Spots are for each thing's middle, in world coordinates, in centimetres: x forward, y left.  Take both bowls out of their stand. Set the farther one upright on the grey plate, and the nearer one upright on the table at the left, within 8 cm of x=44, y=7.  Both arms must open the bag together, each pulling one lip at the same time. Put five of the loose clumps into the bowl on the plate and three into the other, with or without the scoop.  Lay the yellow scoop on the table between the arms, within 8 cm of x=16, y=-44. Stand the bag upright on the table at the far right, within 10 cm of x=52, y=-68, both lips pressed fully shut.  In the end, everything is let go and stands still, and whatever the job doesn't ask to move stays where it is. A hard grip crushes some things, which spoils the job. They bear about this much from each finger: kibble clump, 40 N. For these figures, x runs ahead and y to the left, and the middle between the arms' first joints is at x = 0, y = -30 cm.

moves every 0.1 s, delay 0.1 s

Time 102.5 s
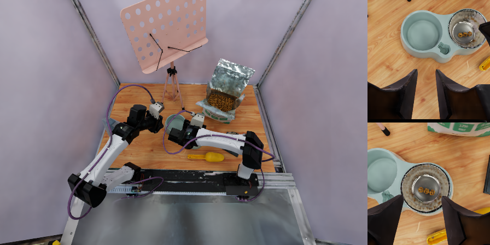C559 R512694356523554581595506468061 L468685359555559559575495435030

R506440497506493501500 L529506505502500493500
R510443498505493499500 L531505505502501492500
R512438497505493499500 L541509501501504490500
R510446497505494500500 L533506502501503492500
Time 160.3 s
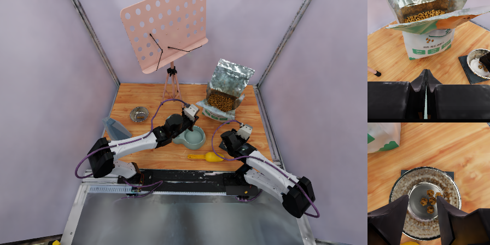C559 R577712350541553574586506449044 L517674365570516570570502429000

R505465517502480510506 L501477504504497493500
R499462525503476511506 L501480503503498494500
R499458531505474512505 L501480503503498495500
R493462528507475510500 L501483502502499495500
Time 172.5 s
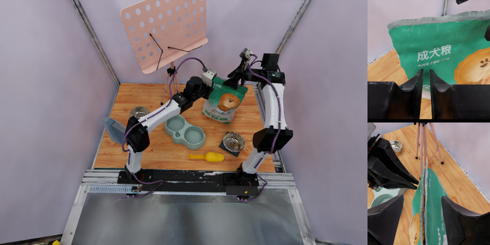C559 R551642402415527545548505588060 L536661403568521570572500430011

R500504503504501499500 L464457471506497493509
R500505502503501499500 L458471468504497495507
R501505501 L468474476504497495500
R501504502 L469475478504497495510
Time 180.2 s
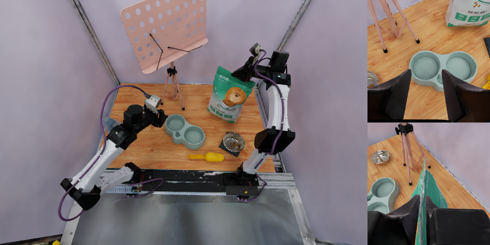C559 R561636408422521559561504579008 L472661363556531577581500441050

R540496528501519498493
R541494530501519498493
R542496532501519497493
R543498535501520497493
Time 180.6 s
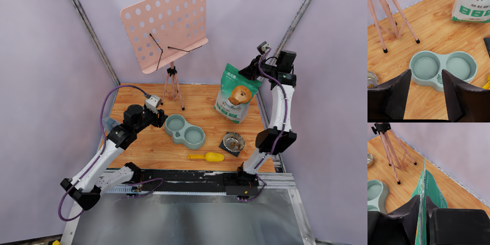C559 R571635412433523571573504568008 L472661363556531577581500441050

R542502534500519497493
R542503532499519498493
R539502530499518499493
R536501527500517499493
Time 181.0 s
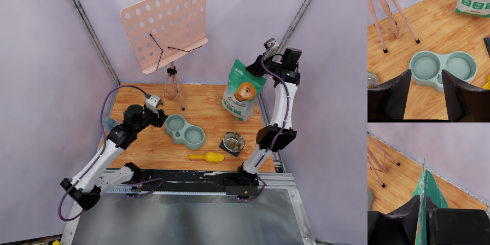C559 R582636418446526580583503556008 L472661363556531577581500441050

R531500523500515499493
R527499521501513499493
R522497519501511499493
R519497517502509498493
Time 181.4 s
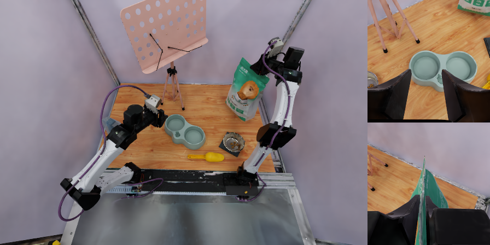C559 R589637422455528585589503545008 L472661363556531577581500441050

R515499515502507498493
R512503513502505498493
R511509512503504499493
R510516512503504499493
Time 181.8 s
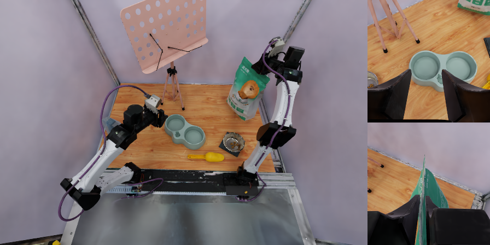C559 R590637423459529586591503542008 L472661363556531577581500441050

R509523511503504499493
R506517506505503498493
R502515504504503498493
R499516505502503498493
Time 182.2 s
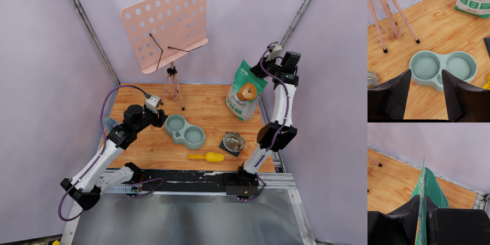C559 R591643424459527587591503542008 L472661363556531577581500441050

R497515505501503498493
R497516505499504499493
R498514505499504499493
R499514507498504499493
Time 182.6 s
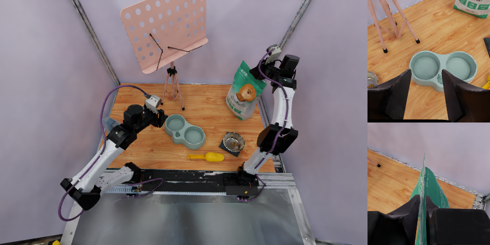C559 R590644422459525588591501542008 L472661363556531577581500441050

R500513507498504500538
R501513508497504500538
R501515507496504500532
R503532507490504502500
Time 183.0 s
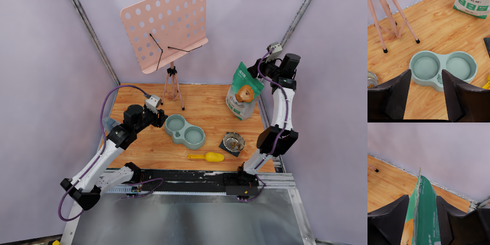C559 R589637422459517590590494542044 L472661363556531577581500441050

R504546509485504504500
R505548509484504504500
R505546507485503504500
R504527502486502504500
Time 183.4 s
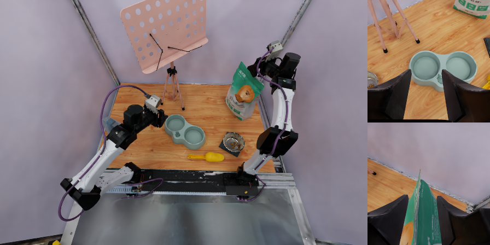C559 R589638423461518591591494540045 L472661363556531577581500441050

R503500495490500503500
R504472484496499502500
R507452474
R507459468
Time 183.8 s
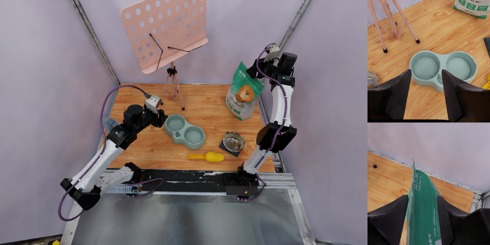C559 R590643425463527589592501538045 L472661363556531577581500441050

R508472468
R505480470
R501477472502497499500
R498472473504496498500
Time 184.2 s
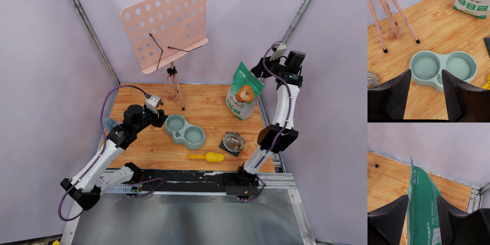C559 R594640421464530589593505536045 L472661363556531577581500441050

R498470473506496497500
R498469474507496497500
R499467474507496497500
R498469475507496497500
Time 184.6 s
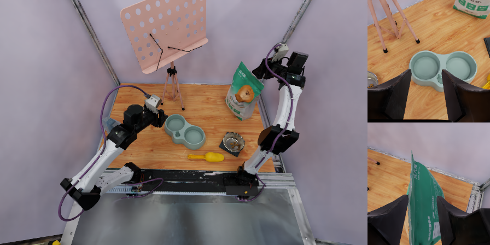C559 R595640418464531588593505536045 L472661363556531577581500441050

R496473479506496497500
R496474482506496497500
R495474483507496497500
R495473483507496497500
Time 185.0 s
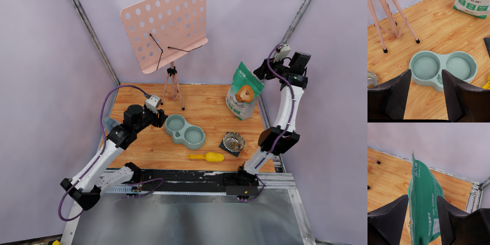C559 R596639416464531588593506536045 L472661363556531577581500441050

R495472484507496497500
R495475485507497498500
R496481490505498498500
R497491495503499499500
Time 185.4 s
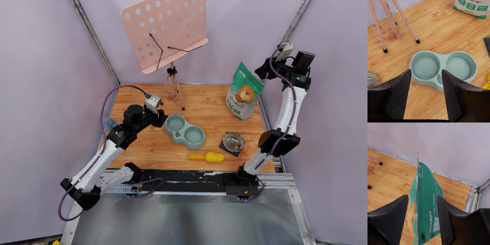C559 R595633412462527588592502539045 L472661363556531577581500441050

hold
R503507505
R503507506
R503507506
R503507506
R503507505
R503507505
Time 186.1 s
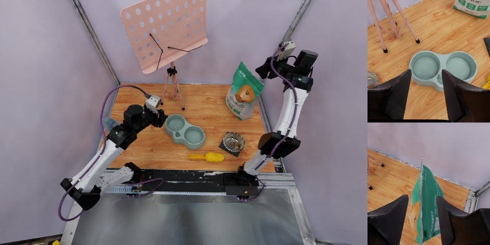C559 R594630410461525589592500540045 L472661363556531577581500441050

R503507505
R502507504
R502505502
R501503500
